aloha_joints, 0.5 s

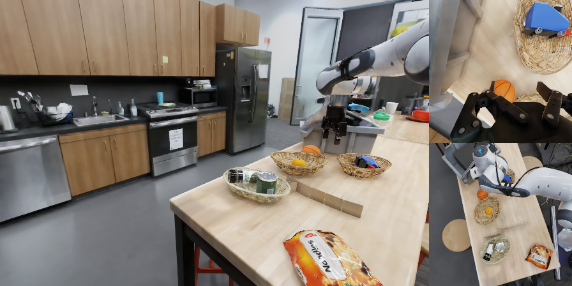R joints -38 37 7 -72 -4 110 -94, 618 -395 114, -1 -2 -100, -90 44 1, 89. Camera 66 493 403, 84 -44 -32, -46 -89 1
[-0.656, 0.646, 0.129, -1.259, -0.078, 1.913, -1.646, 1.00]

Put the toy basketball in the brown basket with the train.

[-0.656, 0.688, 0.167, -1.185, -0.117, 1.876, -1.793, 1.00]
